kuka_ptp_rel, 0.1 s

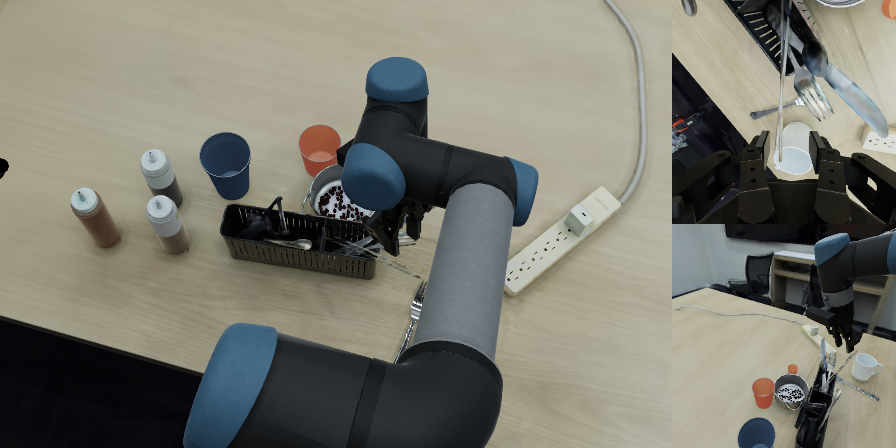R joints -171 -76 105 -101 -100 -58, 451 162 211, -27 -21 -94, 91 -38 -17, 36. Camera -26 52 1360, 36 17 -92, 42 -91 0

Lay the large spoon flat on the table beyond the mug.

PTP_REL {A1 4.40, A2 0.61, A3 0.14, A4 -1.61, A5 -2.63, A6 1.02}
GRIP(36.5)
